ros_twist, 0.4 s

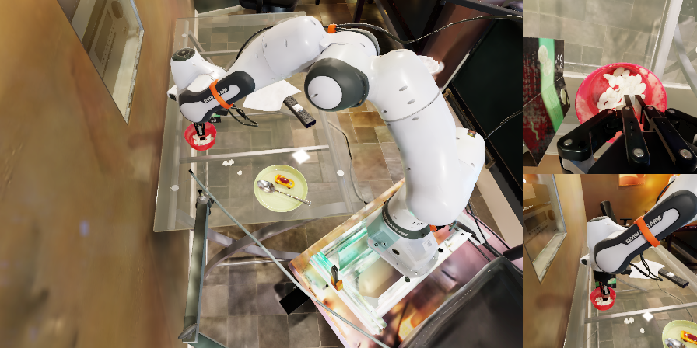R 649 321 51, -1 3 -100, -93 36 2, 11. Camera -49 527 898, 44 -29 -85, -56 -83 0

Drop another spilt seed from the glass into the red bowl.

twist: {linear: {x: 0.001, y: 0.001, z: 0.003}, angular: {x: -0.01, y: 0.00, z: 0.00}}
gripper: {position: 0.030}
